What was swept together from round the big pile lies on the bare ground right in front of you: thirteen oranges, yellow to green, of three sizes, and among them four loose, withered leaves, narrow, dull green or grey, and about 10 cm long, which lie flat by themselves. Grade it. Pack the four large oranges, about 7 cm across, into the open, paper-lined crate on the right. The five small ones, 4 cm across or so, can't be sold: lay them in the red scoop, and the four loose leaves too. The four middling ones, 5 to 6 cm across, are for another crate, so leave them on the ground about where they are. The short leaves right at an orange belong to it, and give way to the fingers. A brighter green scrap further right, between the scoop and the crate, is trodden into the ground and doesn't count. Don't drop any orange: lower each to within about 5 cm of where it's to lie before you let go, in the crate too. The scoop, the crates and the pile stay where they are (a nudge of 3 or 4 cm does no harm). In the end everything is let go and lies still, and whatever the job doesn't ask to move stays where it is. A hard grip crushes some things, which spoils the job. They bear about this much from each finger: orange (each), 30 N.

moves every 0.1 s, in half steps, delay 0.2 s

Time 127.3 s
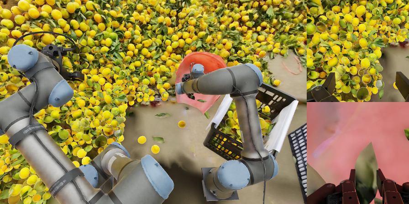C557 R570809463500600500573500568032 L406665383501588547600498503087

R502504498
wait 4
R500500500500500500516
R500500500500500500516
R494476497500500500514
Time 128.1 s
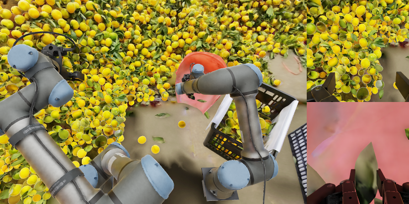C557 R570810463500600499573500568039 L406665383501588547600498503087

R489450491
R463420472500484500500
R439408459502468500500
R417410441502454500500
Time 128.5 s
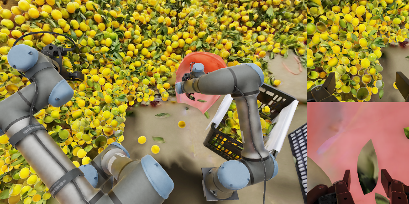C557 R567801460500600499570501572047 L406665383501588547600498503087

R414416439502454500500
R443448458500470500500
R474474483500486500500
hold
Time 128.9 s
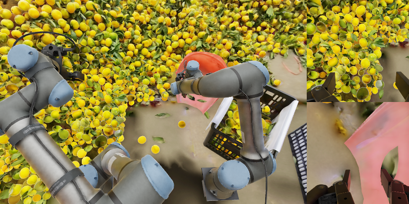C557 R555789451500600500551500586047 L406665383501588547600498503087

hold
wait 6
R470504487500490500500
R403514447500462500500
R329528393500428500500
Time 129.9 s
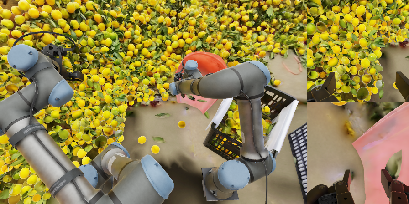C557 R554789451500600499550500587047 L406665383501588547600498503087

R293534349500406500500
R315532342500408500500
R373522380500434500500
R442512438500468500500
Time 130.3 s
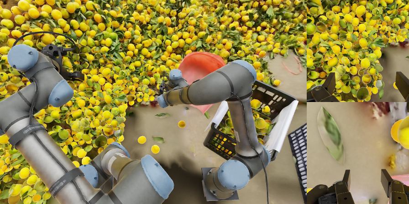C557 R521794428500600500502500600047 L406665383501588547600498503087

R486504484500492500500
hold
hold
hold
